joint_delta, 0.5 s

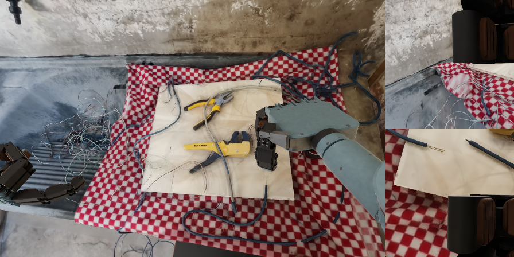R joints 9 107 -41 -73 39 47 116, 443 -84 163, -50 4 -87, -86 13 50, 78, tips -75 -63 116, -93 -150 119, -73 -169 115, -14 -82 61, 5 -92 53. L joints -93 -51 -126 80 -104 -131 -16, 362 428 205, 93 2 -35, 2 -100 -2, 147, tips -81 47 121, -118 210 87, -92 222 82, -12 82 61, 8 92 53. Camera 292 -9 604, 39 21 -90, 16 -97 -16

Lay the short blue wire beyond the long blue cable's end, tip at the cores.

R493515503552559493461502t500499500i500500500m500499500r500500500l500500500 Lm500500500r500500500l500500500
